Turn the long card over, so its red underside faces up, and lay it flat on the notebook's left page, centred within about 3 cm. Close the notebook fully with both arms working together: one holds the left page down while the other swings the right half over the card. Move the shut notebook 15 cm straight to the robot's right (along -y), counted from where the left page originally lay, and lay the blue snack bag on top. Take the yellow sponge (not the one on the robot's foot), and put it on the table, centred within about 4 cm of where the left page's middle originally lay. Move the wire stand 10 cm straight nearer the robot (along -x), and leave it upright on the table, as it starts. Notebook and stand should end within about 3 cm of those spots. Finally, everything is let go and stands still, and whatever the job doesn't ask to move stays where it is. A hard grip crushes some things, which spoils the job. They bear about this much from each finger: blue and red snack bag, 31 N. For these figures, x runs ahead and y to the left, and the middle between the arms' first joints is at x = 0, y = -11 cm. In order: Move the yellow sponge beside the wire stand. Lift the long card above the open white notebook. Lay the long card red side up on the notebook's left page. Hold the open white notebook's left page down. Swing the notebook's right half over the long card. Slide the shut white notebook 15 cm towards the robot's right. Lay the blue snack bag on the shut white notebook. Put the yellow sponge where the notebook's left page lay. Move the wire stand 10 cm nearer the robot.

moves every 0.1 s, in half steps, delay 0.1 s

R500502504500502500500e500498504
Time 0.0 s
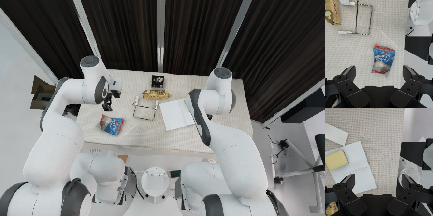C564 R568731348501600496494496400085e560642234 L446725362502600502494503400085e434643242

R501506516500508500500e501492518
R500512532500518498500e501484538
R502520552502526498500e503476560
R501528564502530498500e504474576
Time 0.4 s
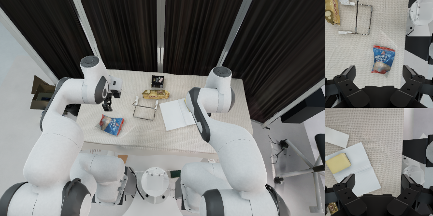C564 R568733352501600496484496401085e560641238 L446725362502600502494503400085e434643242

R502536572502536498500e505474588
R500546578502542496500e504476602
R501556586502544496500e505482612
R499566586502546498500e505490618
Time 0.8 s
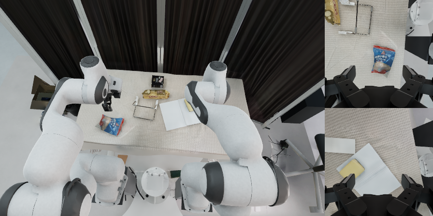C564 R568741366501600497457498410085e561636256 L446725362502600502494503400085e434643242

R499572586504548498500e507498620
R497578585504548498500e507508618
R494584577502548500500e507516616
R496588573502546500500e507524614
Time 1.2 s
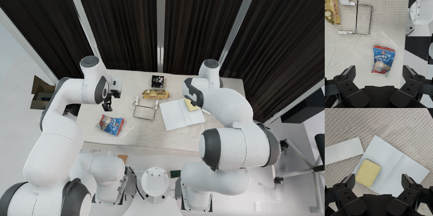C564 R567757383501600498427500431085e562636280 L446725362502600502494503400085e434643242

R495586563504542500500e506528602
R492580553504538500500e505530588
R493572543502534502500e506530574
R495560535500528502500e505530562
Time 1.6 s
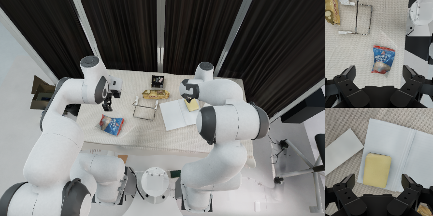C564 R566774394501600500410500457085e564641299 L446725362502600502494503400085e434643242

R494544525500520500500e503522544
R495524514502510500500e502512524
R498508506e501504508
hold
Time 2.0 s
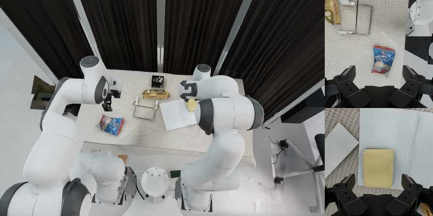C564 R565782398500600500405500468085e564645308 L446725362502600502494503400085e434643242

hold
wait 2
R498528502
R498548504
R498550504
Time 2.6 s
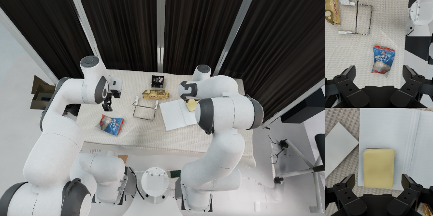C564 R565785398500600500405500468085e564646309 L446725362502600502494503400085e434643242

R500536506
R500522506
R500526504
R502524504
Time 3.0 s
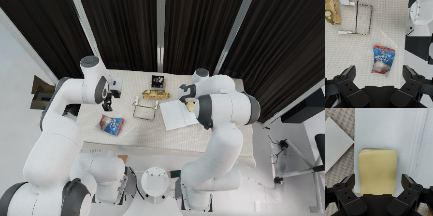C564 R565793399500600500405500468085e565650314 L446725362502600502494503400085e434643242

R502516504
R502512504
R500516502
R502518502
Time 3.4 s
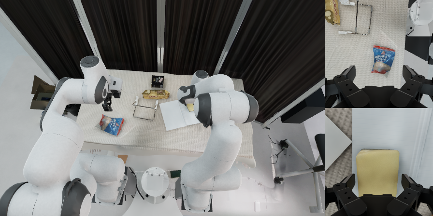C564 R565796399500600501405500468085e565651317 L446725362502600502494503400085e434643242

R502516502
R502512504
R500506504
R502502504
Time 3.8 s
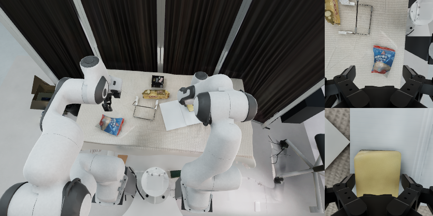C564 R565799399500600501405500468085e565653318 L446725362502600502494503400085e434643242

hold
hold
hold
hold
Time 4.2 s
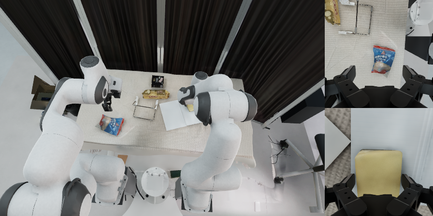C564 R565799399500600501405500468085e565653319 L446725362502600502494503400085e434643242

R500502500500502500460
R500502500500502500460
R500500500500500500460
R500500500500500500460
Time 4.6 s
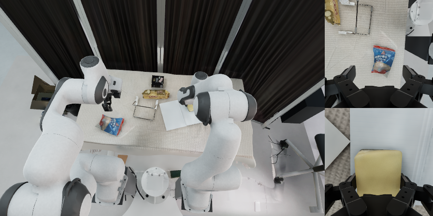C564 R565799399500600501405500469068e565653319 L446725362502600502494502400085e434643242

R500500500500500500460
R500500500500500500460
R500500500500500500460
R500500500500500500460
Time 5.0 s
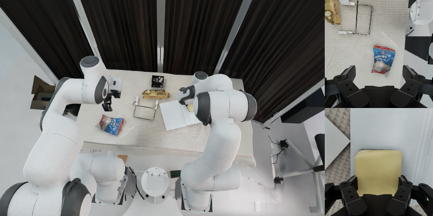C564 R565799399500600501405500468062e565653319 L446725362502600502494502400085e434643242

R500500500500500500460
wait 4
R500474498
R498446498
R483434485498492500490
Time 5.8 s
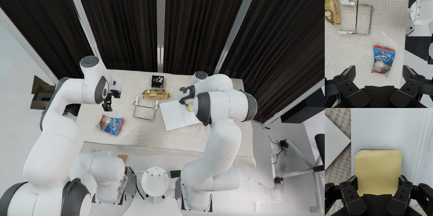C564 R565796399500600501405501468062e564652317 L446725362502600502494502400085e434643242

R464446473498482500490
R449480462500476502490
R449496460500472500490
R449500458500472500490
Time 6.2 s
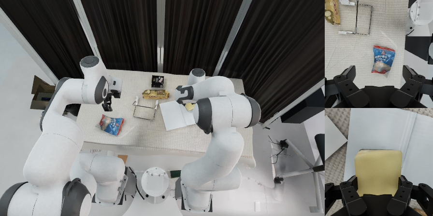C564 R558788394500600500411500455062e563646309 L446725362502600502494502400085e434643242

R447498460502472500490
R447496460502472502490
R451498458502472500490
R449498460500472500490
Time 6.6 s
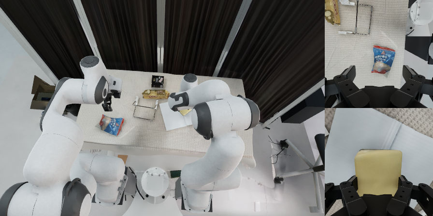C564 R546788386500600500422500437062e560644305 L446725362502600502494502400085e434643242

R447496462500472500490
R447496460500472500490
R449498462502472500490
R447498460502472500490
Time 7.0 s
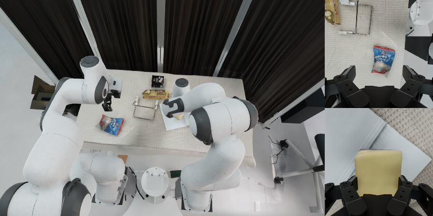C564 R535788378500600500437500422062e557642301 L446725362502600502494502400085e434643242

R449498460500472502490
R449496462500472500490
R449498460500472500490
R447498460502472500490
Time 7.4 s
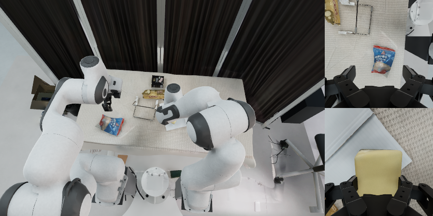C564 R524788370500600500456500410062e555641298 L446725362502600502494502400085e434643242

R449498460502472502490
R451498462502472500490
R449498462500472500490
R447498462500472500490
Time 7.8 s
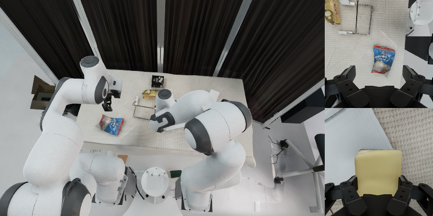C564 R512789362500600500476500403062e552640296 L446725362502600502494502400085e434643242

R449498462500472500490
R451498460500472500490
R449498462500472500490
R455506465500476500490
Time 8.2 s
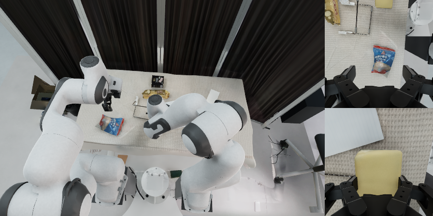C564 R501789354500600500497500400062e549641294 L446725362502600502494502400085e434643242

R462514471500480500490
R477514484500488500490
R488520495502494502490
R494524498
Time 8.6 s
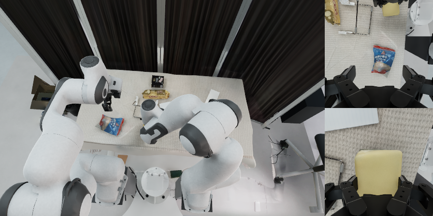C564 R494791348500600500510500400062e547642296 L446725362502600502494502400085e434643242

R494530496500496500490
R496518498
R498508504
R500510502
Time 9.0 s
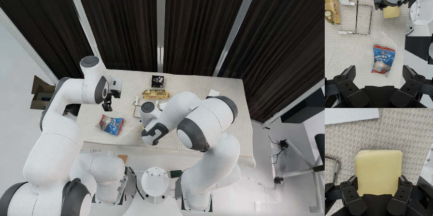C564 R493796348500600500512500401062e545644301 L446725362502600502494502400085e434643242

R502516500
R500516502
R500514504
R498514502
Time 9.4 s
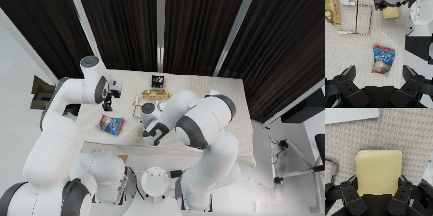C564 R493799348500600500512500401062e545645303 L446725362502600502494502400085e434643242

R498508502
hold
hold
hold
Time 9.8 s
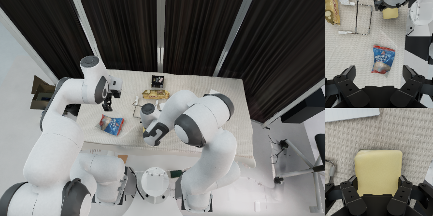C564 R493800348500600500512500401062e544646305 L446725362502600502494502400085e434643242

hold
R500496500502500500523
R500494500500500500523
R502494498500500500523
R502496500500500500516
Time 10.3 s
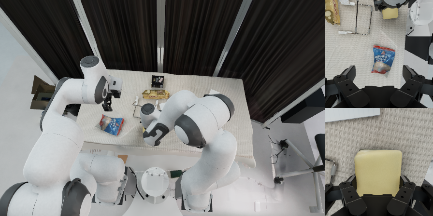C564 R493799348500600500512500401073e544645303 L446725362502600502494502400085e434643242

R500472498500500500507
R500448498
R494416498
R488406497
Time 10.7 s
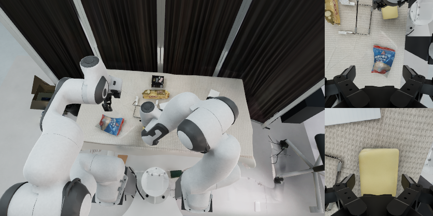C564 R493792348500600501512501401085e546642297 L446725362502600502494502400085e434643242

R482402495
R484402497
R492442499
R498484498
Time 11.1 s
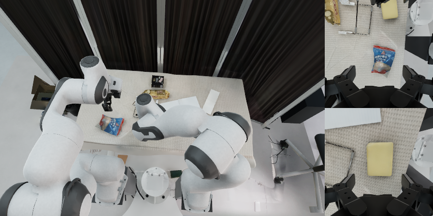C564 R490772348500600501512501401085e549637280 L446725362502600502494502400085e434643242

R500514498
R498508502
hold
hold
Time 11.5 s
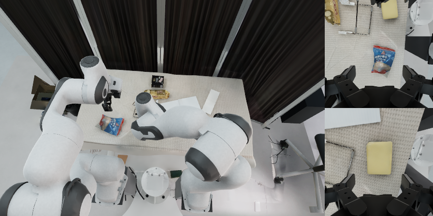C564 R489772348500600500512500401085e549637278 L446725362502600502494502400085e434643242

hold
R502500502e500500500
R505498510500498500500e500500504
R510496521498494502500e501502510
R515496535498490502500e503502518
R520498545498488502500e504504526
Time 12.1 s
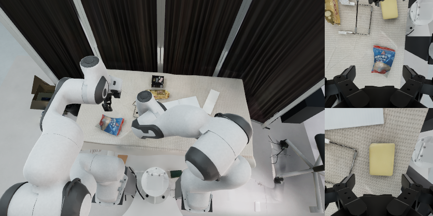C564 R491771352499600500516500401085e550637280 L446725362502600502494502400085e434643242

R524500552498486504500e504504530
R531498560498484504500e504506532
R539496567498482504500e507506534
R548496574498480504500e509508537
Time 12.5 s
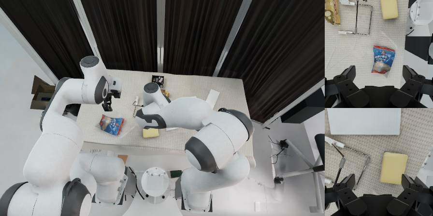C564 R497771362497600500526500403085e551637284 L446725362502600502494502400085e434643242

R558498578500478504500e513508539
R568500581500476504500e517510541
R574502580500476502500e519510543
R583502582500476502500e519512543
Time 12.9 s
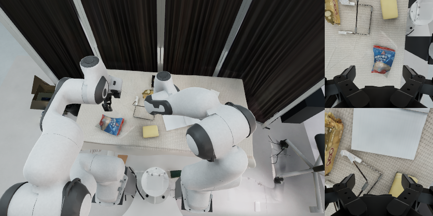C564 R510770379495600500541502409085e554639292 L446725362502600502494502400085e434643242

R594502579502474502500e521512540
R604504576502474502500e525514538
R612504572502474500500e527514538
R618506567502474500500e529516538
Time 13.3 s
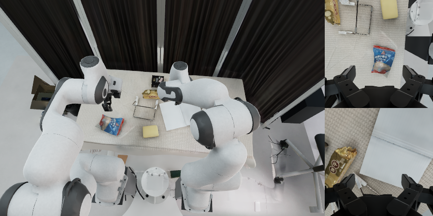C564 R531770395494600500558504418085e559641299 L446725362502600502494502400085e434643242

R621508559502474500500e531516536
R626510548500474498500e531516532
R624510543500476498500e531518532
R623508537500478498500e530516528
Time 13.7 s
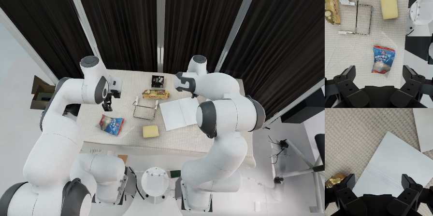C564 R560772407496600500574503433085e566645306 L446725362502600502494502400085e434643242

R620508527502478498500e532516524
R616510519500478498500e530516520
R605510514500480498500e527516518
R597510510500482496500e525514518
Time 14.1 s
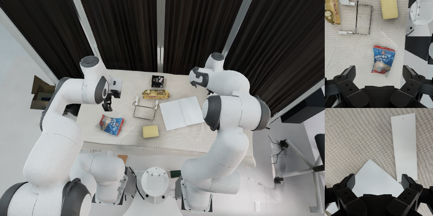C564 R582773411497600500582503443085e571647310 L446725362502600502494502400085e434643242

R585508505500486496500e523512514
R572508500500488498500e519510511
R558506501498490500500e515510511
R540504501498492500500e511508507
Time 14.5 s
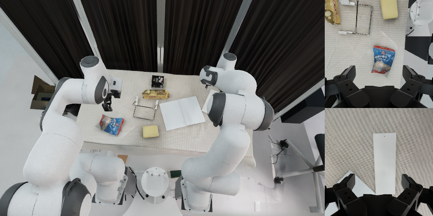C564 R601774411500600500588500453085e576650312 L446725362502600502494502400085e434643242

R520504502e506504506
R506502502e502502502
hold
hold
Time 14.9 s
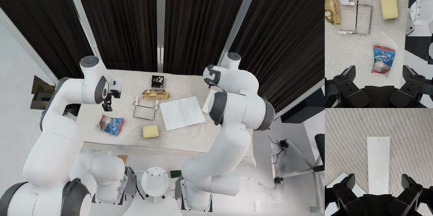C564 R604774411500600499589500454085e577651314 L446725362502600502494502400085e434643242

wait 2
R500528500
R500554500
R500572502
R500566502
R500554502
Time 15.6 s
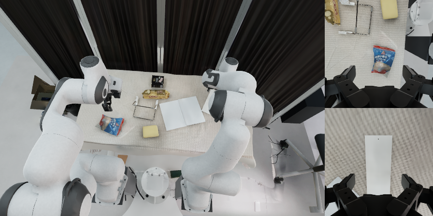C564 R604787411499600499589500455085e579655319 L446725362502600502494502400085e434643242

R500546500
R502538502
R502530502
R500524502
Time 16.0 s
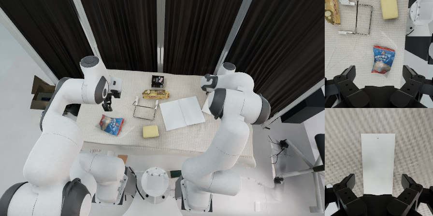C564 R604794411499600499589500455085e580659322 L446725362502600502494502400085e434643242

R500522502
R500516502
R500512502
R500512502
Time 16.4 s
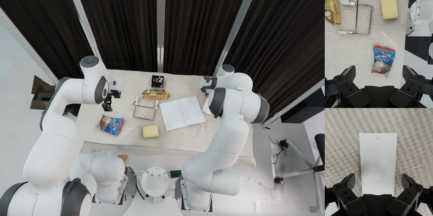C564 R604798411499600499589500455085e581661324 L446725362502600502494502400085e434643242

R500516502
R502516502
R500514502
R500506502
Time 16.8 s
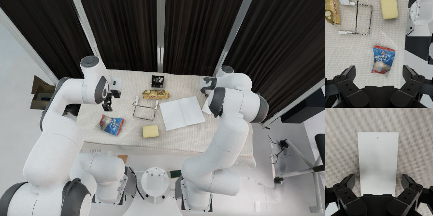C564 R604801411499600499589500455085e581662326 L446725362502600502494502400085e434643242

hold
hold
hold
hold
hold
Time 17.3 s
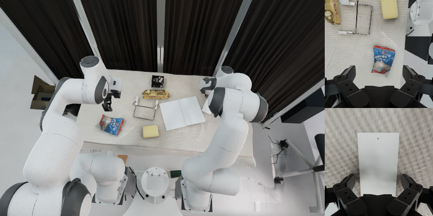C564 R604802411499600499589500455085e581663326 L446725362502600502494502400085e434643242

R500500500502500500470
R500500498502500500470
R500500498500500500474
R498500498500500500483
